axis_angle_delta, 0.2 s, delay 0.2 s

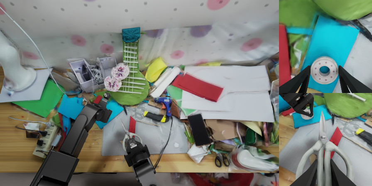R 484 -58 85, 72 33 -62, 42 -91 0, 23. L 644 92 37, 28 -12 -95, -43 -90 -1, 51. Camera 384 -88 836, 43 -1 -90, 0 -100 1

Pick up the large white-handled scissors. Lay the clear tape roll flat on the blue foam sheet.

right position: -0.7 1.1 0.0; rotation: 0.80 0.04 -0.60 0.6; gripper: 1.0
left position: 0.1 0.0 0.1; rotation: -0.05 -1.00 0.00 0.1; gripper: 4.1
